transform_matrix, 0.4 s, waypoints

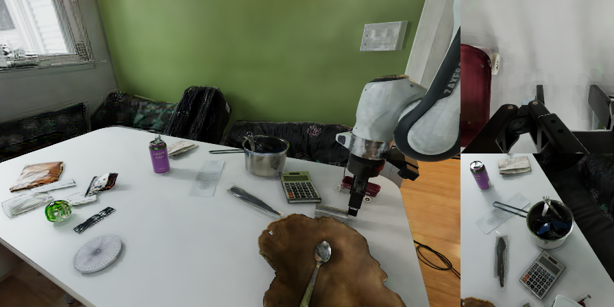R 419 -4 22, 0 0 -100, -32 95 0, 53. Camera 238 568 441, 71 -56 -43, -63 -78 -4
matrix: -0.948 -0.318 -0.003 0.419 -0.318 0.948 -0.004 -0.004 0.004 -0.003 -1.000 0.022; gripper: 0.053

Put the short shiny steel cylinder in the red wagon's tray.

matrix: -0.941 -0.339 -0.022 0.429 -0.340 0.939 0.049 0.008 0.004 0.053 -0.999 0.065
